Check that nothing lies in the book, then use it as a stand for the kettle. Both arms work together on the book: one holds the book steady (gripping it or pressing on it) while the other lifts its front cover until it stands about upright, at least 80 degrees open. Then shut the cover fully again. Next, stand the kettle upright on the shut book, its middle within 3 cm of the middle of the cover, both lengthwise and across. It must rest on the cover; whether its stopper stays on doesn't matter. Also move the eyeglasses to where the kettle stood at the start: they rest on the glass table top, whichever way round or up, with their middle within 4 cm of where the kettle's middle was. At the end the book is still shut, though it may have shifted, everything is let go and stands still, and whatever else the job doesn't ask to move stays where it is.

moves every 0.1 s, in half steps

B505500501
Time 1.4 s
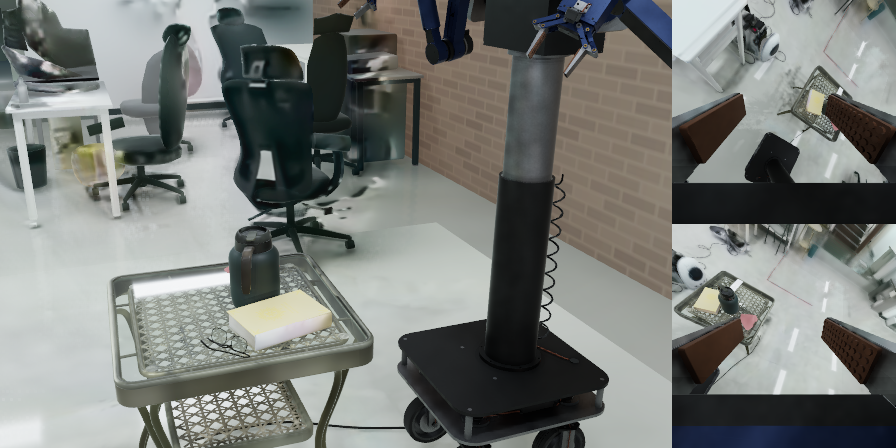C520 R506534826429564472441466574075 L600547595446582483428465559075 E500552

B510500502
B515501503
B518501503
B519501503
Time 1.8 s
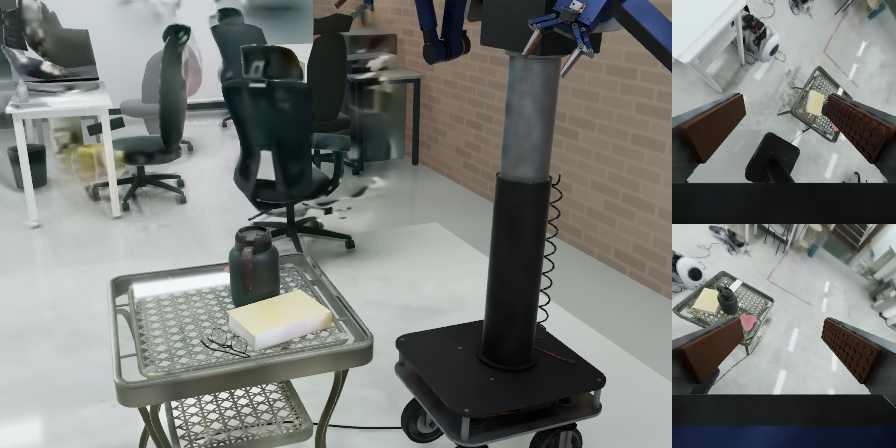C520 R503534825429564472441466573075 L597548594446582483428465560075 E500552

B519501503
B519502503
B519502503
B519502503
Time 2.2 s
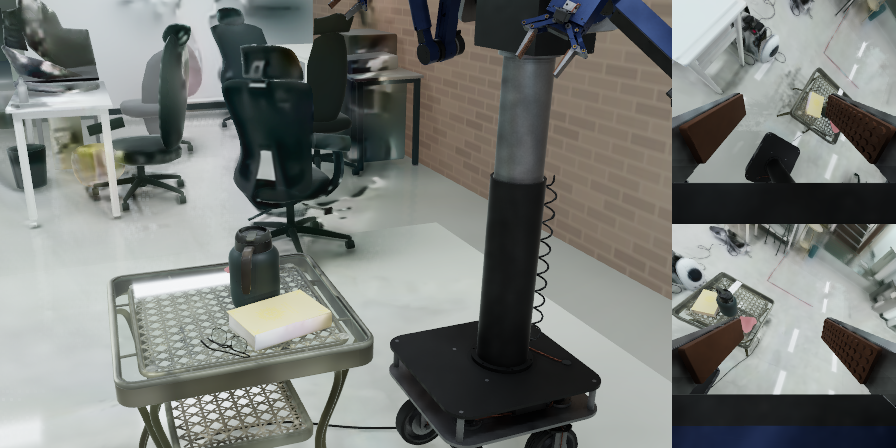C520 R498534823429564472441466573075 L594548593446582482427465559075 E500552

B519502504
B519502504
B519502504
B519502503
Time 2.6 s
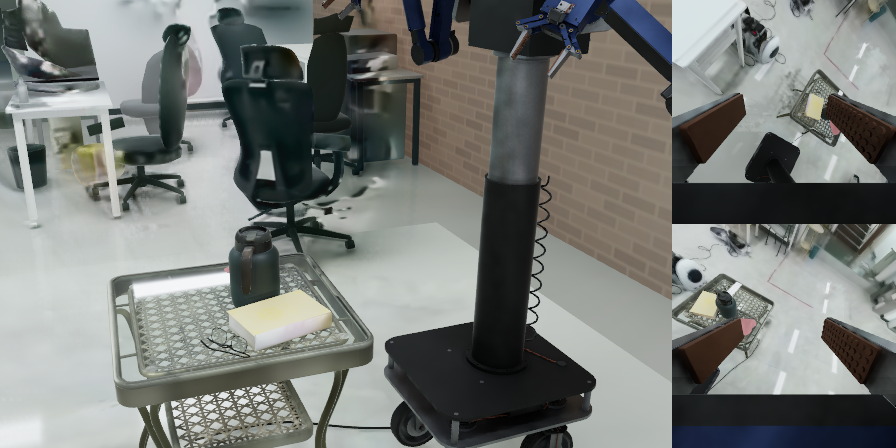C520 R493534820429564471440466573075 L590548590446582482427465559075 E500552

B519502503
B519501503
B519501504
B519501504
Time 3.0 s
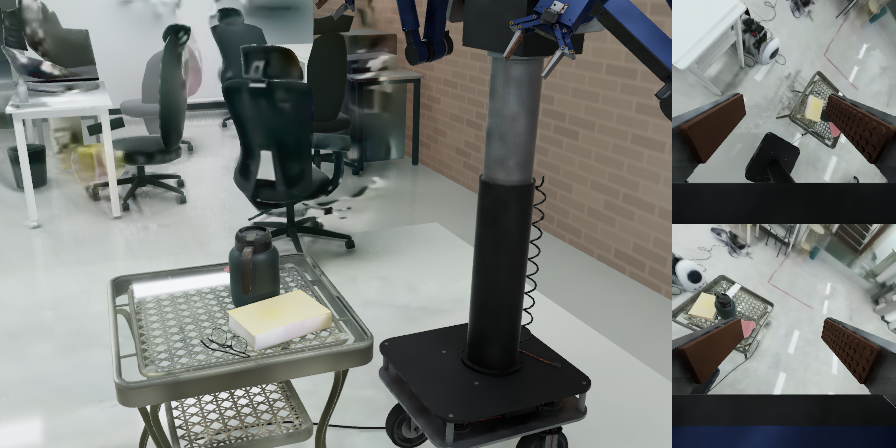C520 R488534817429564471440466572075 L587548588447582482426465558075 E500552

B519502504
B519502503
B520502503
B520502503
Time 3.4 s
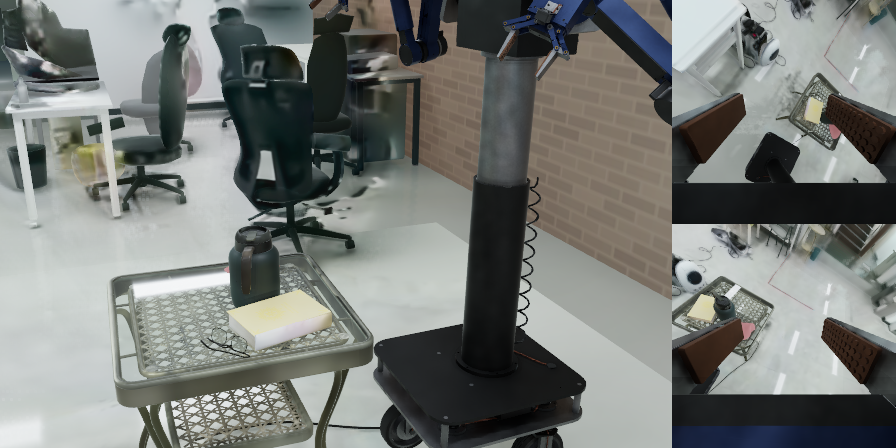C520 R483534814429564471439466572075 L583548586447582481426465558075 E500552

B520502504
B519502504
B519502504
B519502503
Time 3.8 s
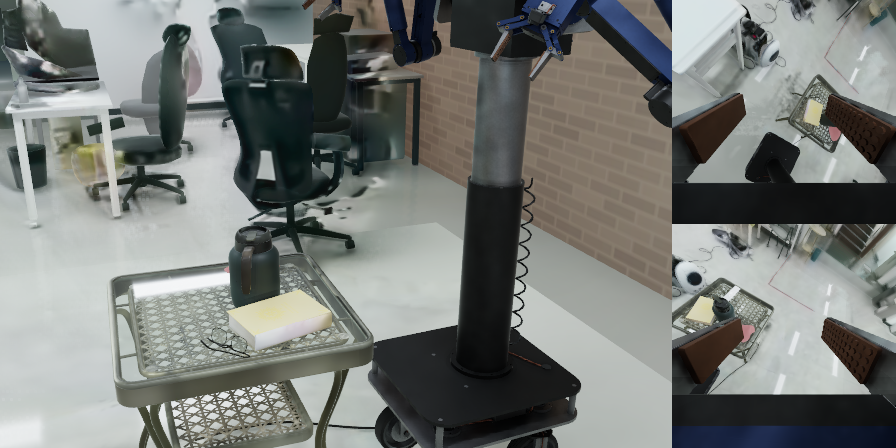C520 R478534811430564470439466571075 L579548584447582481426465557075 E500552

B519502503
B519502503
B519502504
B519501504
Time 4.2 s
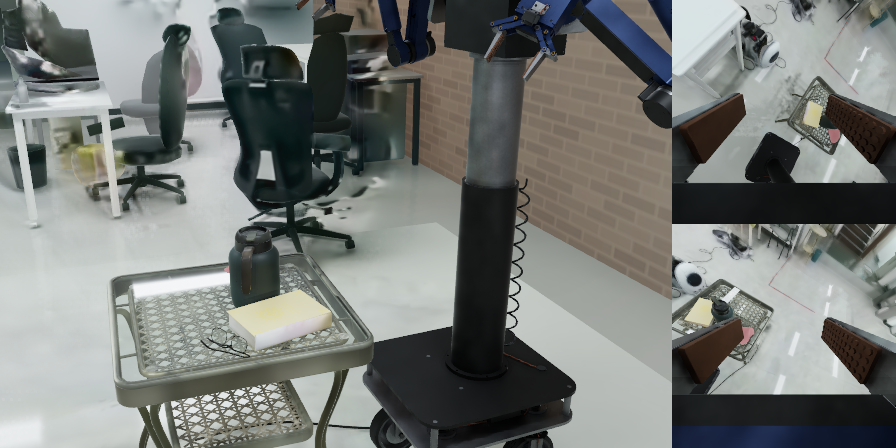C520 R473534809430564470438466571075 L576548582447582481425465557075 E500552

B519501504
B519501504
B519502503
B519502503
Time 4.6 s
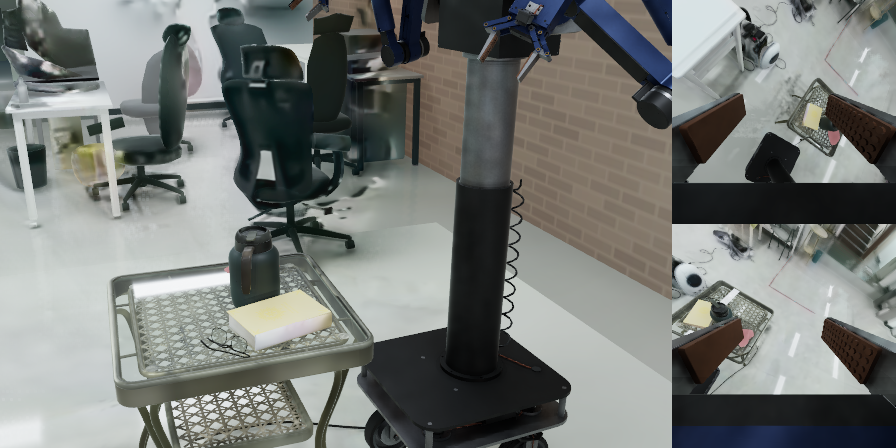C520 R468534806430564469438466571075 L573548579447582480425465556075 E500552

B519502503
B519502503
B519502504
B519502504
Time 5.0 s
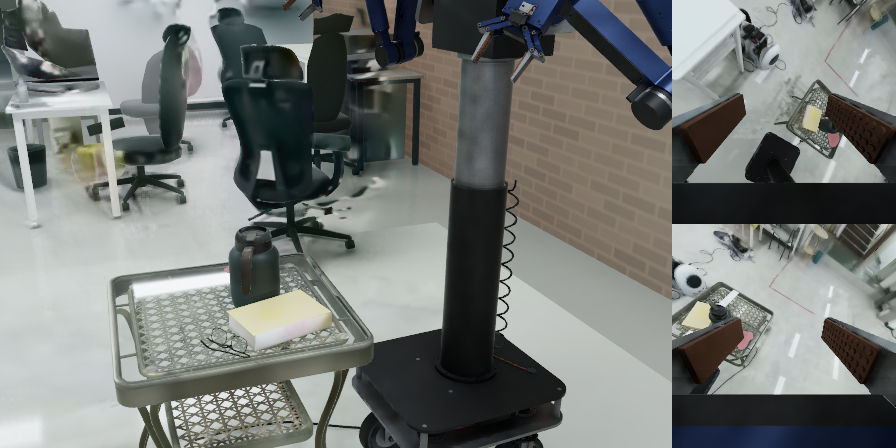C520 R463534803430564469437466570075 L570548577447582480425465556075 E500552

B519502504
B520502503
B520502503
B520502504
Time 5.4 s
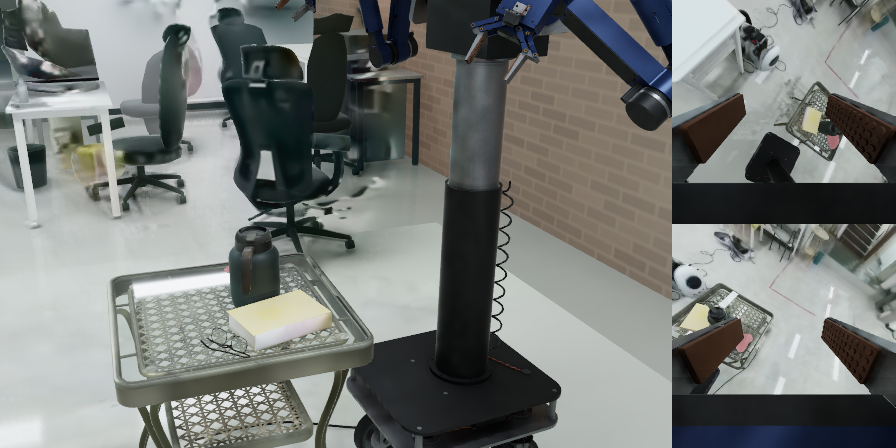C520 R458534799430564468437466570075 L566548574447582479424465555075 E500552

B519501504
B519501503
B519501503
B519502503
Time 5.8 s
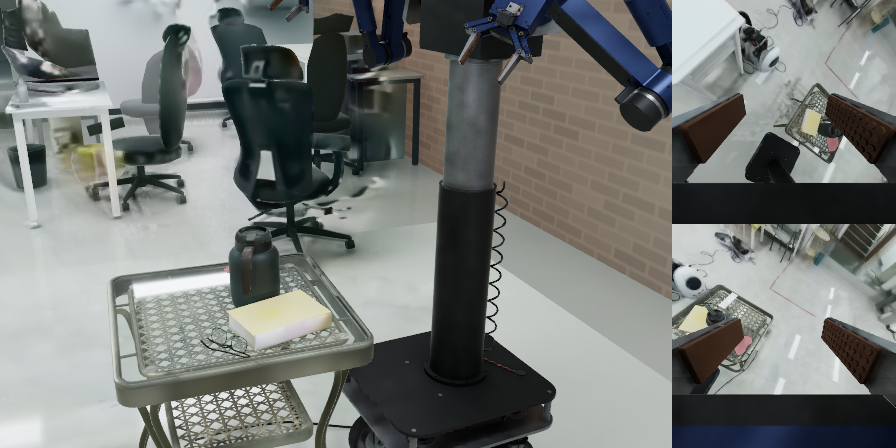C520 R453534797431564468436466569075 L562548572447582479424465555075 E500552

B519502504
B519502504
B519502504
B519502503
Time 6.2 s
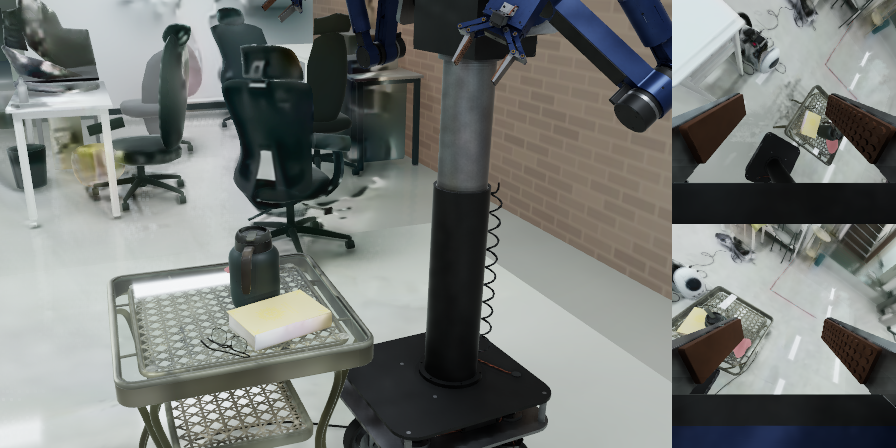C520 R449534794431564467436466569075 L559548570448582479423465554075 E500552

B519502503
B519502503
B519502504
B519502504
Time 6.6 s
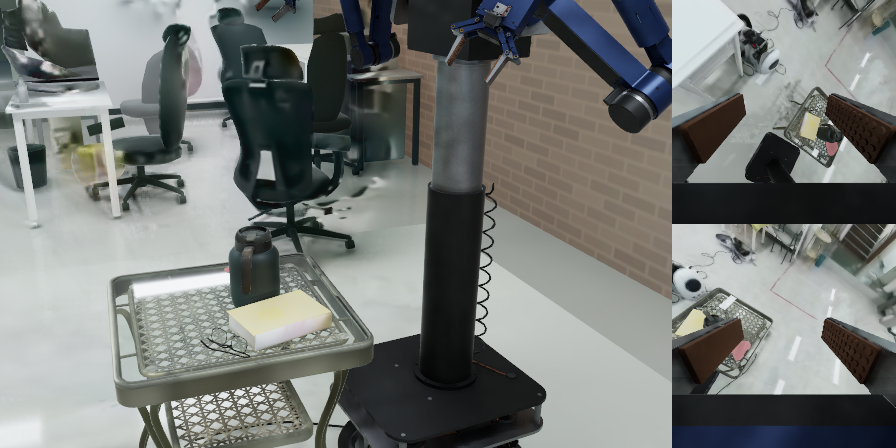C520 R443534790431564467436466569075 L556548568448582478423465554075 E500552

B519501504
B520501504
B520501503
B520502503
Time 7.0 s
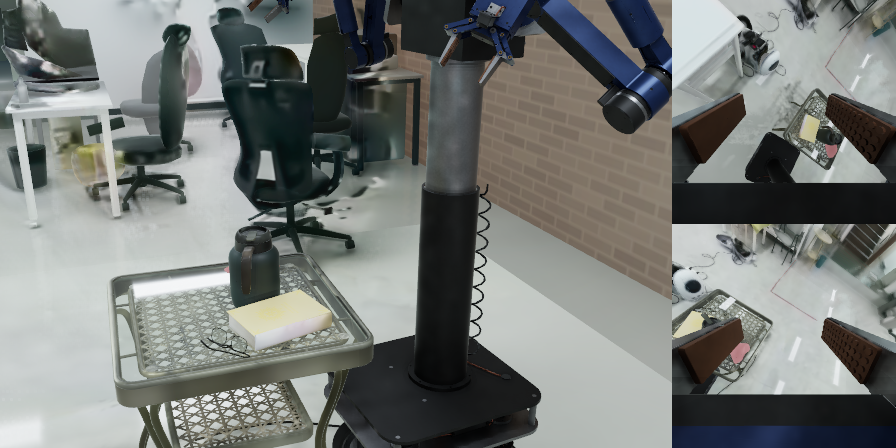C520 R438534787431564466435466568075 L552548565448582478423465553075 E500552

B519502503
B519502503
B514502503
B509501502
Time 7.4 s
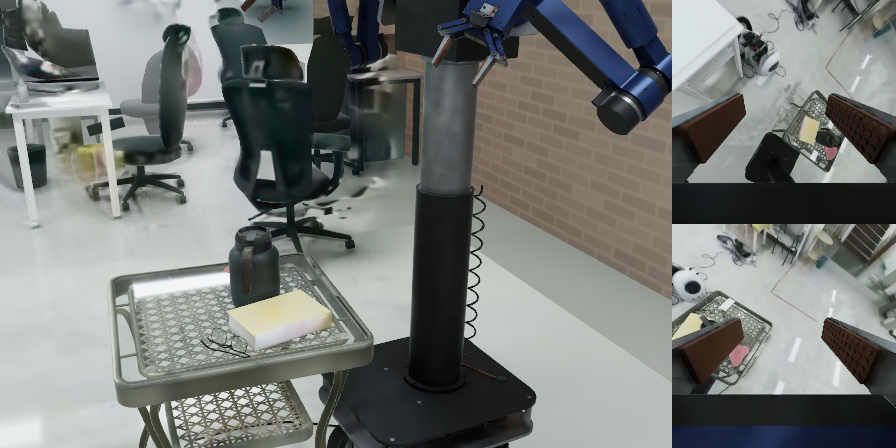C520 R434534784431564466435466568075 L549548563448582478422465553075 E500552

hold
hold
hold
hold
R506524483498502495500 L489520510504492500500
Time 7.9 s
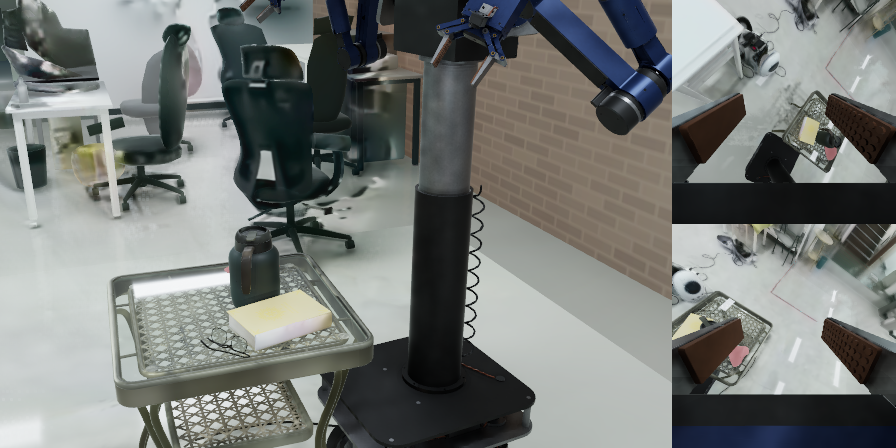C520 R433534782431563465435466568075 L548548563448582478422464551075 E500552

R510546465497506492500 L477540520508486502500
R522568468501504485500 L475566530512480499500
R519566478501508485500 L486546520508486497500
R521584470500512482500 L488556525508486493500
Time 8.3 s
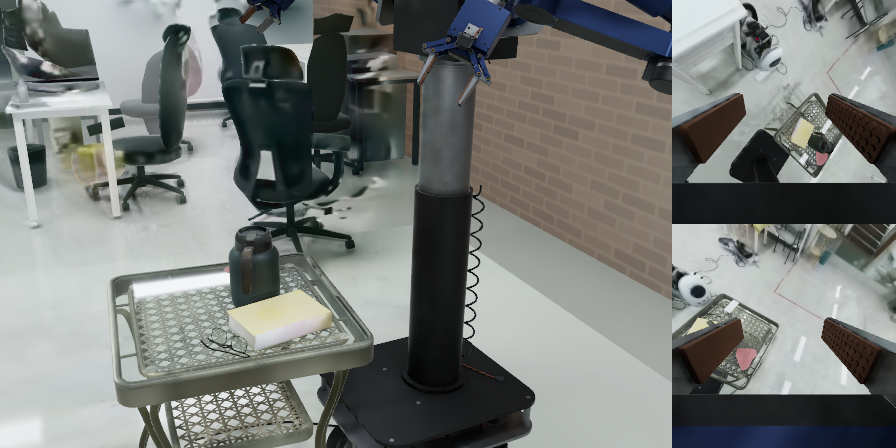C520 R435544774434567466436473572075 L543557568450583477416460537075 E500552

R526604446497512479500 L460572536513474502500
R529612430495510478500 L453594548513474500500
R528606423497506483500 L452596550514474498500
R527604424497504483500 L449596551514476498500
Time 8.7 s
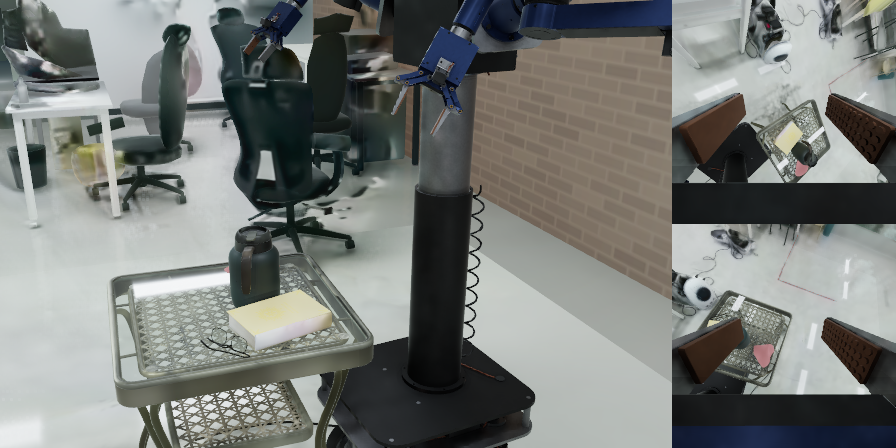C520 R438562762439573469441485579075 L534572575453585475412455514075 E500552

R526568455501498489500 L475558534508490497500
R524562458501498489500 L477558538508490497500
R513546468497504492500 L481542522508488502500
R525566448499498488500 L478558538509490500500
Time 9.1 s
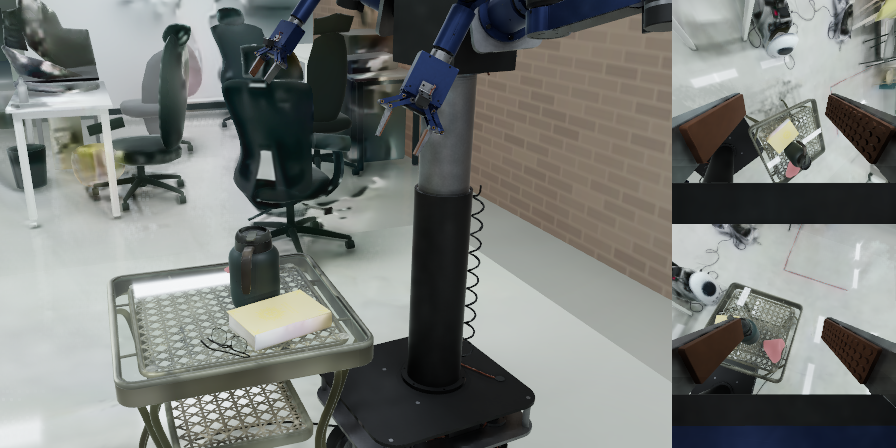C520 R442577752445578469443493582075 L526585582456586476411454498075 E500552

R526588435494508484500 L464580543515472501500
R540604419496502480500 L463594560516474499500
R544606421496504480500 L468596562516472499500
R545606424494506480500 L472598564518472500500
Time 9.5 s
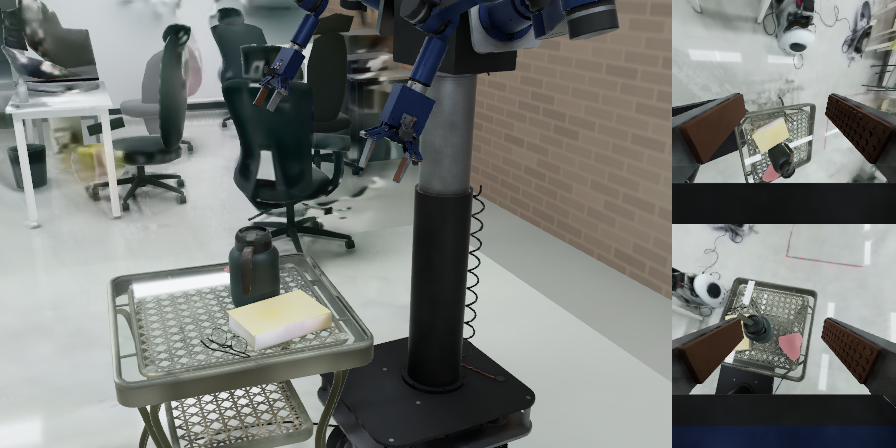C520 R447597737453582469450504586075 L519604593460589477416455471075 E500552

R545604424494506480500 L475598566517472501500
R543604428494508480500 L478596565517470501500
R547604429493508481494 L483596569518470500495
R548602432493508481494 L487596569518470500495
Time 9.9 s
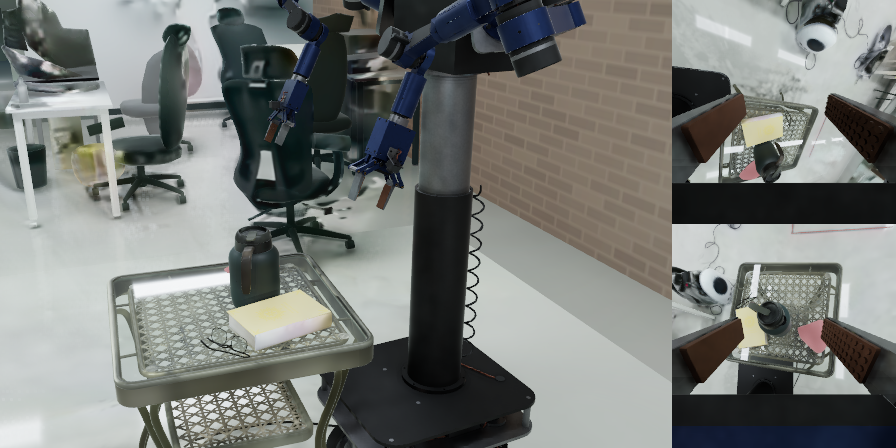C520 R455619722462586467458515589073 L514624606464591480427459446073 E500552

R548602432494508480493 L492594569517470501494
R548602432494510480500 L494594568517470501500
R548600432493510481500 L497594572519470502500
R548600432493510481500 L498594570519468502500
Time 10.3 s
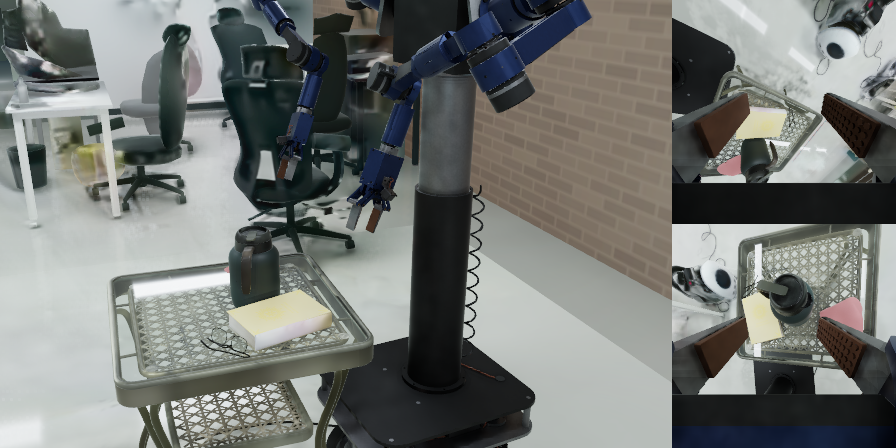C520 R464640707472589465468525591069 L512643619467593483444466425069 E500552

R547600434493510481495 L499594568517468501500
R547600434493510481495 L498594570517468501500
R545600433493510481494 L498594570517468501494
R545598433493510481500 L498592570517470501494
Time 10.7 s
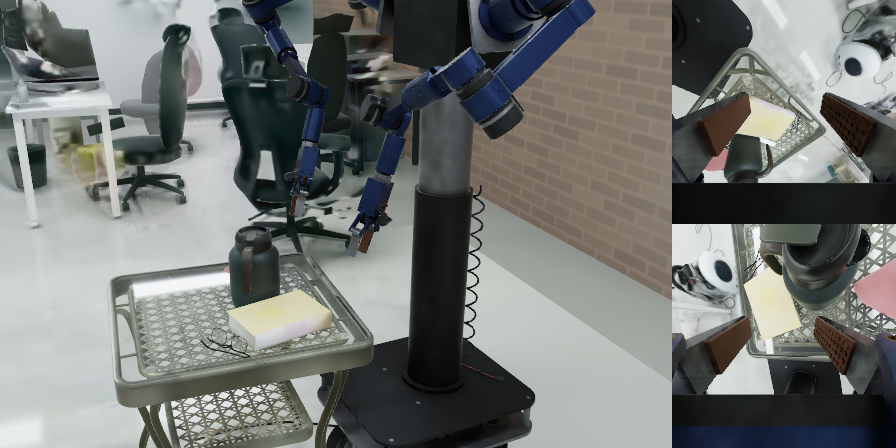C520 R471659695480591462478533592063 L511661631469594486463475411068 E500552

R547598434493510481500 L498592570517470501494
R547598434493510481500 L499592568517468501500
R547600434493512481500 L498592570519468502500
R547598434493512481500 L498592570519468502500
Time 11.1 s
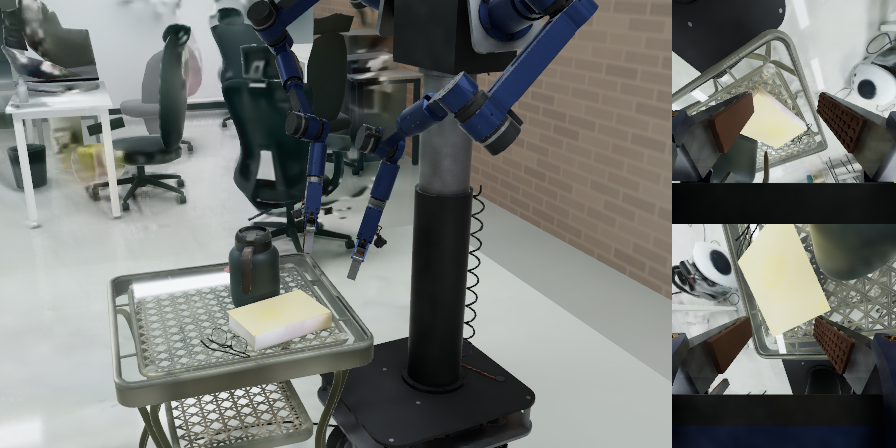C520 R481682678490590458492541591062 L509683647469595492490489401063 E500552

R544590439493510481500 L499586564515470501500
R537574454488506479500 L498580561515472501500
R518546475494504490500 L498548537509486500500
R502522490505504503500 L502516510
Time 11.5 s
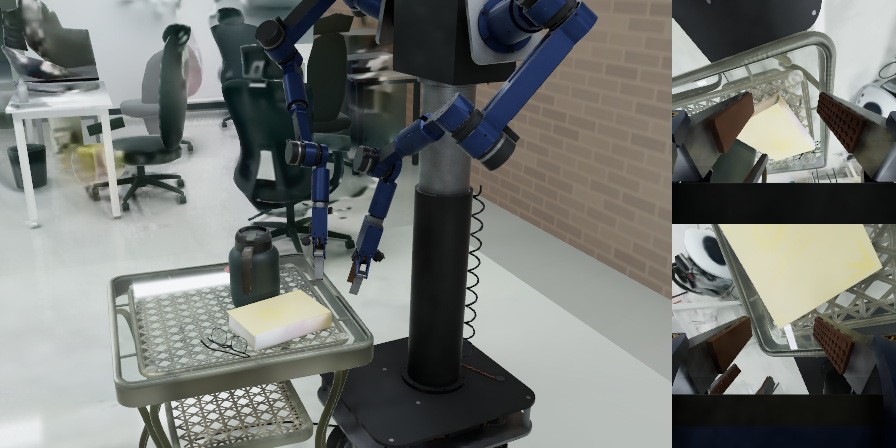C520 R488695671498589455500545589062 L509695658470595496505497400063 E500552

R509520482501502498500 L496524514504494502495
R508520484501502498500 L497524512504492502495
R508528484501502498500 L498530519504490500500
R508518484 L497522516504494500500
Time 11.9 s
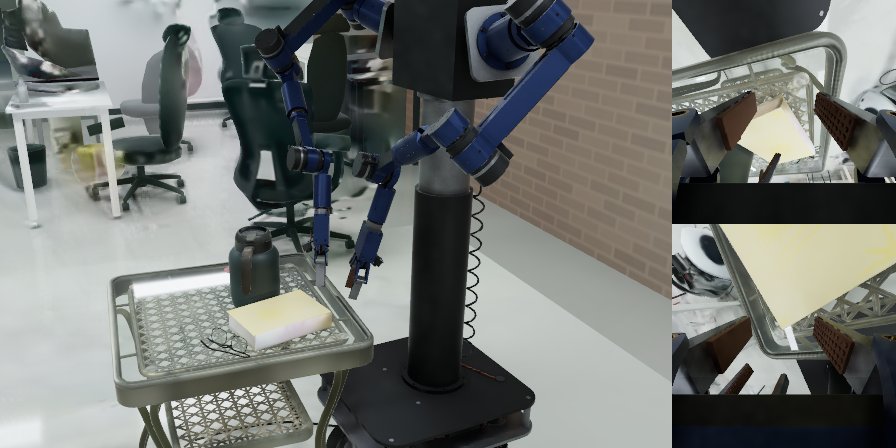C520 R489699668498589455502545589062 L508700660470595497511500401058 E500552

R503510495 L498510504
hold
hold
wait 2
L489520499499500502495
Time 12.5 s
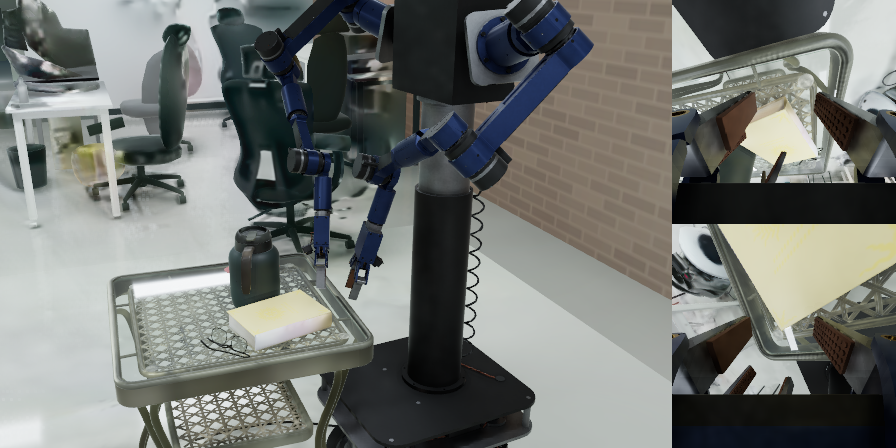C520 R489699667498589455502545589062 L508701661470595497511500401058 E500552

L480540500499498502495
L475552501500498500491
L473556501500500500491
L476550500500500500491
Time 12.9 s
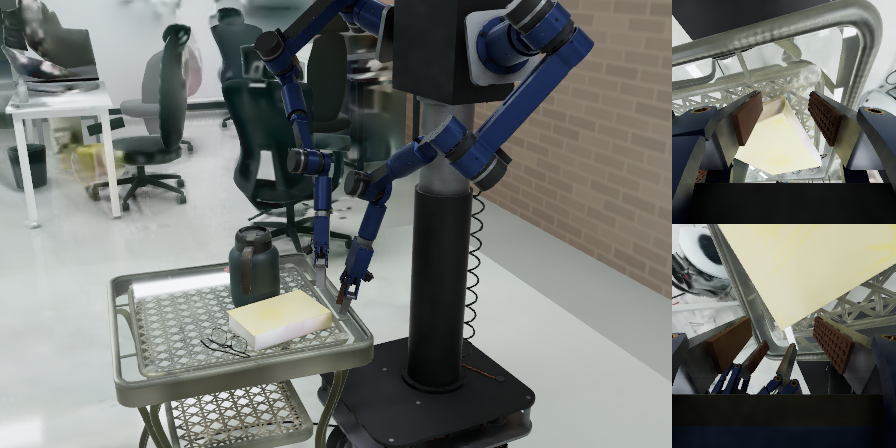C520 R489699667498589455502545589062 L502711660469595496512500401046 E500552

L478544500500500500491
L482530500500500500491
L487518500500500500494
L487512500
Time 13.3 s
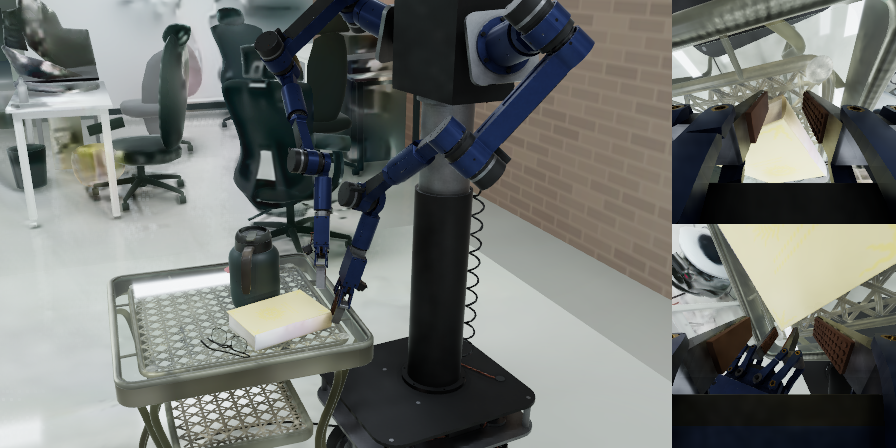C520 R489699667498589455502545589062 L498716660469595496512500401036 E500552

L487510500
L493506501500500500495
L498504499500500500495
L500502500500500500491
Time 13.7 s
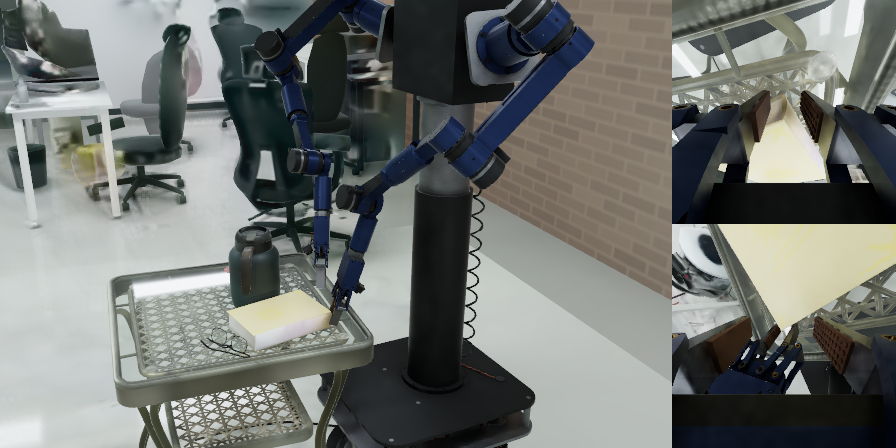C520 R489699667498589455502545589062 L497718660469595496512500401031 E500552

L502500501500500500491
L500500500500500500491
L500502500500500500491
L500502500500500500491
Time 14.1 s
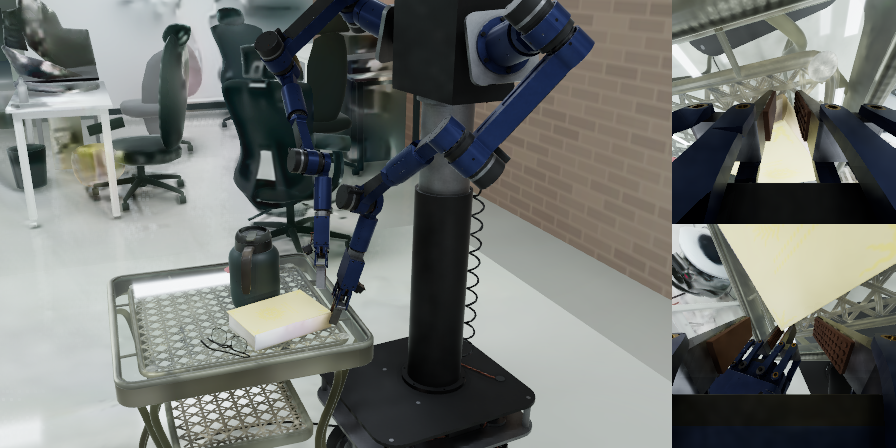C520 R489699667498589455502545589062 L497718660469595496512500401017 E500552

L500500500500500500491
L500500500500500500493
L500502500500500500494
L500502500500500500495
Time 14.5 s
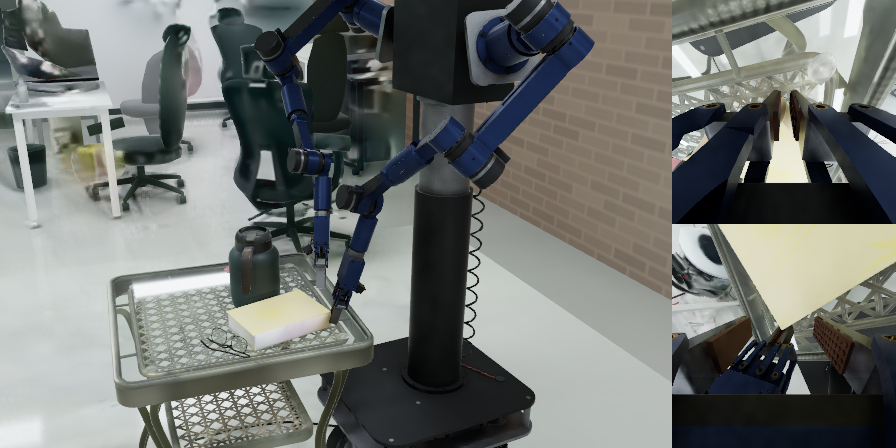C520 R489699667498589455502545589062 L497718660469595496512500401009 E500552

L500500500500500500495
L499500502500500500495
R485504517 L511500501500500500506
R472508535 L524500500
